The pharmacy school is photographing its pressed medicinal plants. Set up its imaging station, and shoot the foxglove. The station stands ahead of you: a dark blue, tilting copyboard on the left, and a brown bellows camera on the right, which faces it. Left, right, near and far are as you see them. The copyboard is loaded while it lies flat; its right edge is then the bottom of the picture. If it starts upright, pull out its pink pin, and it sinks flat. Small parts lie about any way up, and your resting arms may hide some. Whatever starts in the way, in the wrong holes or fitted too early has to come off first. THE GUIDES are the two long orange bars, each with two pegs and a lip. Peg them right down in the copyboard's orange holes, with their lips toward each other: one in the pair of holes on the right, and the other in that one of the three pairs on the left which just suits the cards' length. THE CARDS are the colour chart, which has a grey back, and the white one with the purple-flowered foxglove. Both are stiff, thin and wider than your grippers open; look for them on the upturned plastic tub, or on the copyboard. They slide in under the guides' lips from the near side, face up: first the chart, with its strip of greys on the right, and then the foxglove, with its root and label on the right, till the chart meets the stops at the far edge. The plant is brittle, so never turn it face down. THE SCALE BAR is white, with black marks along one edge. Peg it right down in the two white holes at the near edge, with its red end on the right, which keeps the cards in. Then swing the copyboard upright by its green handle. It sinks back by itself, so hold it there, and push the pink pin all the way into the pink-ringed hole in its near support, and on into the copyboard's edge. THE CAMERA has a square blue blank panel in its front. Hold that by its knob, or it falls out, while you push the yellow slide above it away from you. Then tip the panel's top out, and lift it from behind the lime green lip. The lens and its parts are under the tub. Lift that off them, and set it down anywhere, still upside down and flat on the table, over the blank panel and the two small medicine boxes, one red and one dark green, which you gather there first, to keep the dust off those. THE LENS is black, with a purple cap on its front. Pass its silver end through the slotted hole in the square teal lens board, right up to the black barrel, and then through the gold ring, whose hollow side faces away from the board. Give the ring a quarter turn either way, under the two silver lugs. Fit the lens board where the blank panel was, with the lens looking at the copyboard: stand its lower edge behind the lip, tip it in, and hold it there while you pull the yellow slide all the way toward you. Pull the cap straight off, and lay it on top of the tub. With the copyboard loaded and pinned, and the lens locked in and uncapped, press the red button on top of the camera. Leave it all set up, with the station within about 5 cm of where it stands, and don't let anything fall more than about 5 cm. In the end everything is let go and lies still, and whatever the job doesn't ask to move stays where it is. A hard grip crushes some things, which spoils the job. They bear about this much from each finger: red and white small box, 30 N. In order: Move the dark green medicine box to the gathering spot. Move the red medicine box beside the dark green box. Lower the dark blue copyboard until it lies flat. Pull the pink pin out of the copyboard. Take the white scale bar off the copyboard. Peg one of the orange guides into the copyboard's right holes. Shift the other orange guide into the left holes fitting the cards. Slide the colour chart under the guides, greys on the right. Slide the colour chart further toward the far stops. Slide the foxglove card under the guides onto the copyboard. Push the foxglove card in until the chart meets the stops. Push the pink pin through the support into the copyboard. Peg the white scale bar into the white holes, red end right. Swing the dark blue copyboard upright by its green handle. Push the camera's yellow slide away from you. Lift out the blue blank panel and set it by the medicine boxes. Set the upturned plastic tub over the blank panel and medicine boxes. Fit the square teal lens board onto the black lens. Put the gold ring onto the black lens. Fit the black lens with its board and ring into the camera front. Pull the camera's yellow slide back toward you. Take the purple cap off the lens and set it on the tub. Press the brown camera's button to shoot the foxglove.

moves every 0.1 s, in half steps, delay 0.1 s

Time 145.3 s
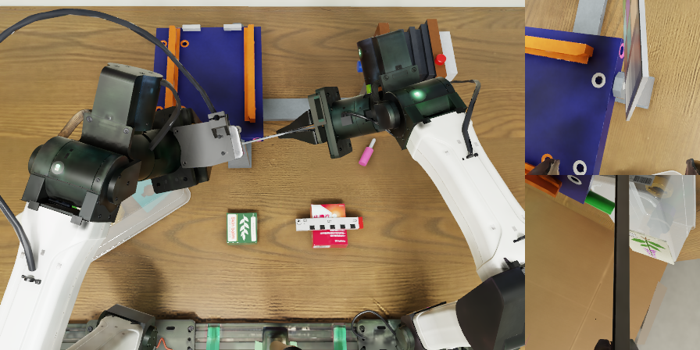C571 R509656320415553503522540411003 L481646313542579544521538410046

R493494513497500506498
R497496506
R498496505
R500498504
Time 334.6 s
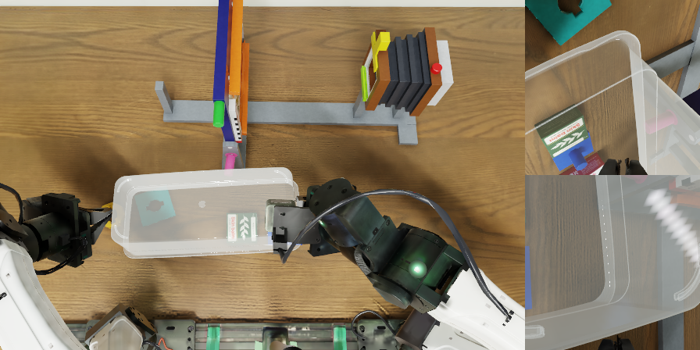C571 R518666298461573556505441581000 L439675295543577547506446584000

R529520462488472511500 L600482501502500478500
R521520459486472512500 L594480498501502477500
R520516460489470513500 L595480495498500476500
R523520463487468514500 L599484495498500476500
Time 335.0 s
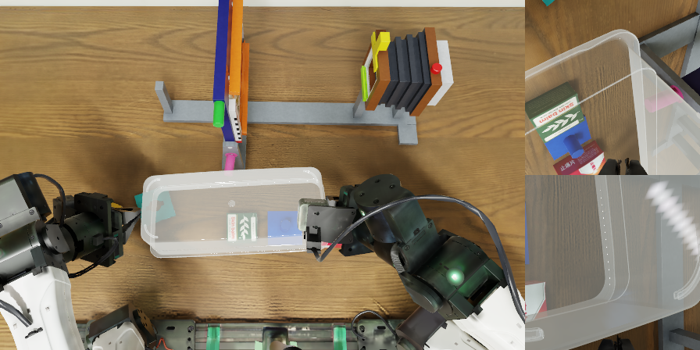C571 R530667298462573556507441581000 L451675296543577547507446584000

R516520462487468514500 L591482492498500476500
R512526464490466515500 L588488491497498477500
R514534467491466516500 L590494495496500480500
R506536465491466516500 L582496492494500480500
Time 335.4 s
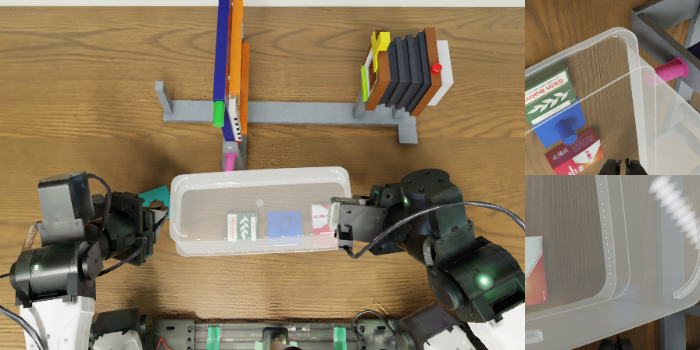C571 R542668298464574557508442581000 L463676296545576547508444583000

R492538468492462518500 L569502493492498481500
R482540471492462520500 L558504498495498482500
R478542471492464520500 L554504499498502483500
R464530471493466522500 L542494498499502485500
